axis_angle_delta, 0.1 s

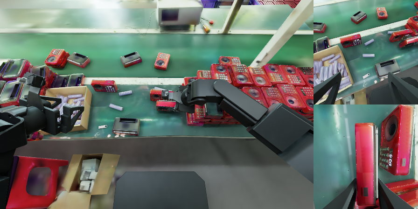R 521 -64 68, 23 32 -92, 97 -9 21, 33. L 420 281 242, 73 -25 -64, -34 -94 -1, 77. Base. Camera 218 24 597, 50 0 -86, 0 -100 0

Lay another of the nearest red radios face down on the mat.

right position: -0.5 0.0 0.4; rotation: 0.02 -1.00 0.06 8.8; gripper: 0.0
left position: 0.0 0.0 0.0; gripper: 7.8
base: 0.0 0.0 0.0
